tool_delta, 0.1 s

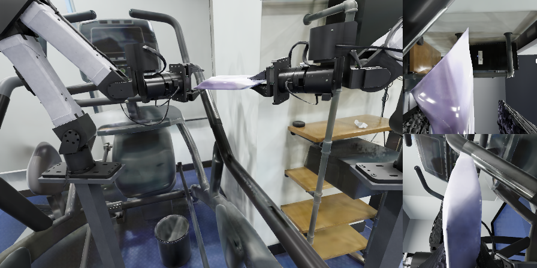R 130 59 533, -69 5 73, 9 100 1, 17. L -7 51 612, 73 2 68, 5 -100 -2, 56. Camera 345, -2 35 94, 100 7 0

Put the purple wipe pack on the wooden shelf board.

R501492500504500507483 L501509499496500496501
